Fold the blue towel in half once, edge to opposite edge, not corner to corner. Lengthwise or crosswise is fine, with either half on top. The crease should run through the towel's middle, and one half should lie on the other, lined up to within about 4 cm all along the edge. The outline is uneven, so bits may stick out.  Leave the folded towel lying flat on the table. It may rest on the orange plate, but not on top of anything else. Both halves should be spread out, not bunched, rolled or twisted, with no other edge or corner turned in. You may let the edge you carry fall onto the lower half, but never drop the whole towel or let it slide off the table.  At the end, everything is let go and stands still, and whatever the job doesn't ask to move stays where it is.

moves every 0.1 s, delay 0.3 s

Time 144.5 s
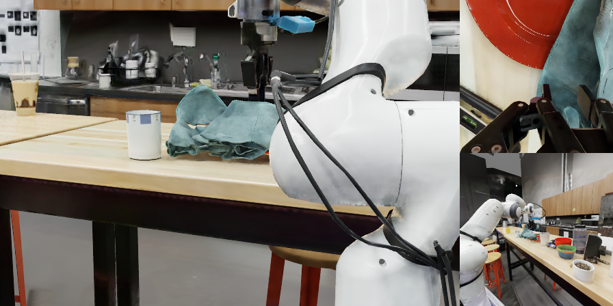C511 R518541616499600505465504406039e544484496

R498454458508503493516
R495461448505503494518
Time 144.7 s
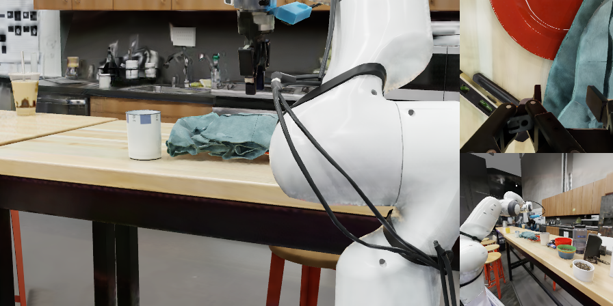C511 R517534618501599513467513407057e543480493

R492466443504503495510
R495480457503503497509
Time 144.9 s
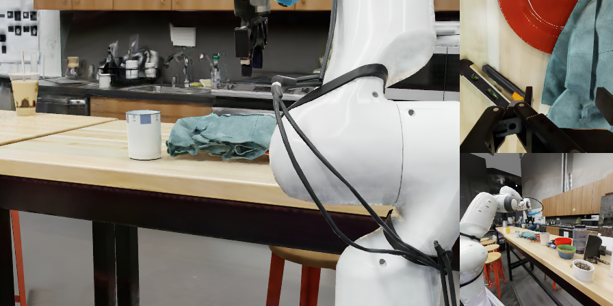C511 R516524614503598518467518407074e543473486

R499493472502503498500
R502504487501503500500
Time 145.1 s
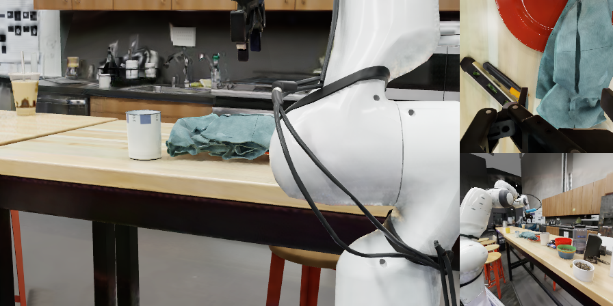C511 R514517607506598521468521408083e543468479

R503510497501503500500
R503510502501503501500
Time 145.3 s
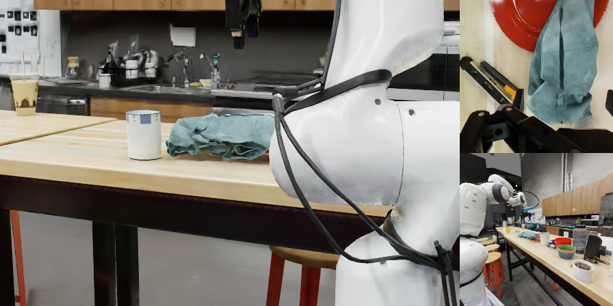C511 R513512600508597522468523408087e542463472

R503508503501503501500
R502504502
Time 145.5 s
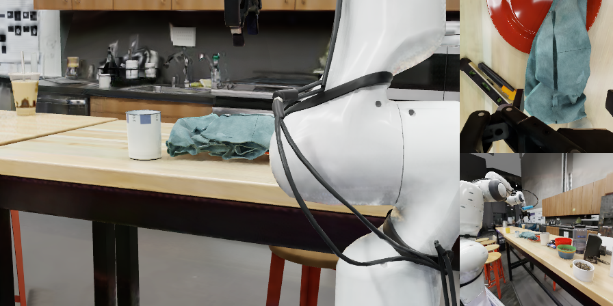C511 R513511597508597522468524408087e542462469

hold
R499498500
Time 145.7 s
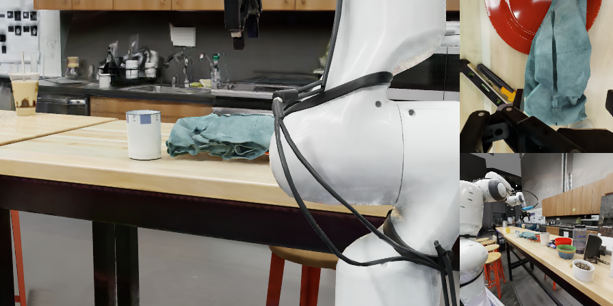C511 R513513597508597522467524409087e542462469

R498498500
R498498500
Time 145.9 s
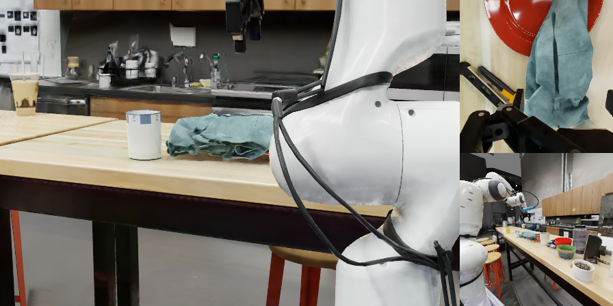C511 R514514598508597523466524409087e543462469

hold
hold
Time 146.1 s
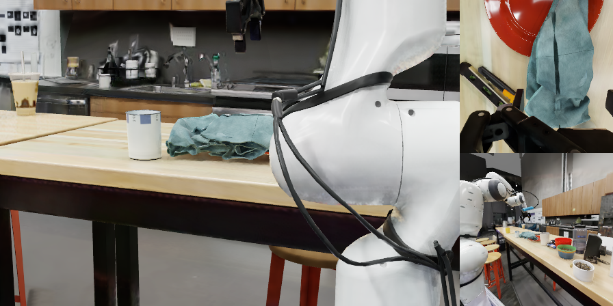C511 R514514598508597523465524409087e543462468

hold
hold
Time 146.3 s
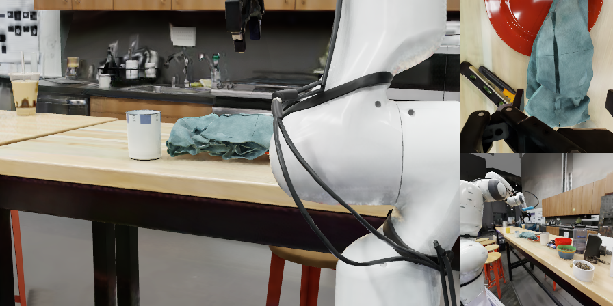C511 R513514598508597523465524409087e543461468

hold
hold
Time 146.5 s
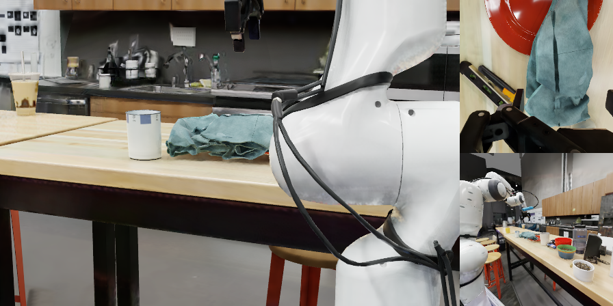C511 R513514598508597523465524409087e543461468

hold
hold
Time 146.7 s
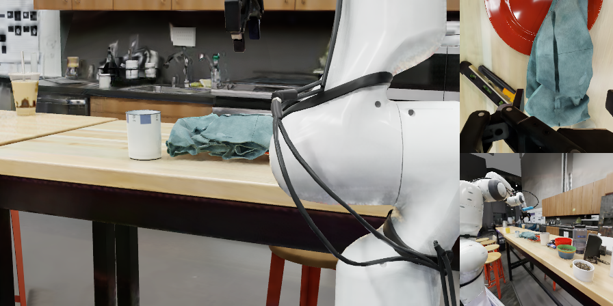C511 R513514598508597523465524409087e543461468

hold
hold
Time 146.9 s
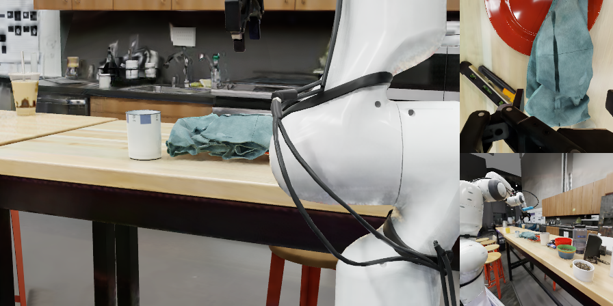C511 R513514598508597523465524409087e543461468

hold
hold
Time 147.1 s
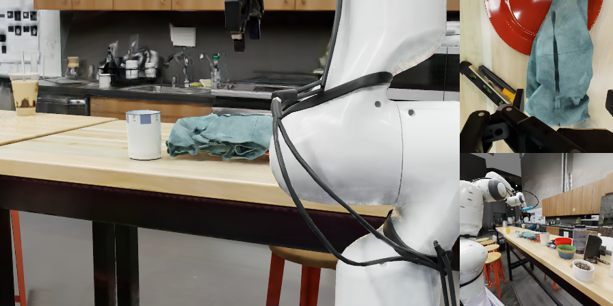C511 R513514598508597523465524409087e543461468

hold
hold
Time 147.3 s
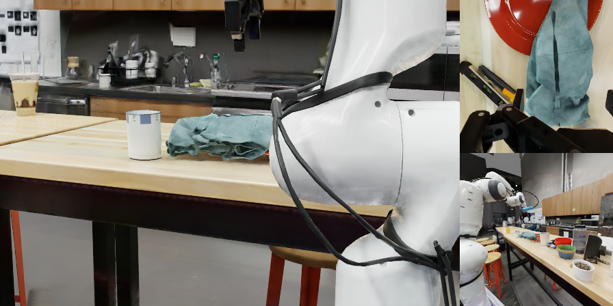C511 R513514598508597523465524409087e543461468

hold
hold
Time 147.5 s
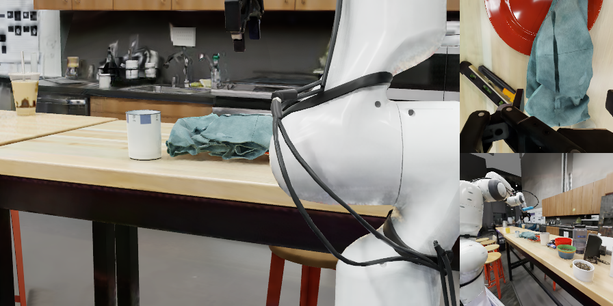C511 R513514598508597523465524409087e543461468

done
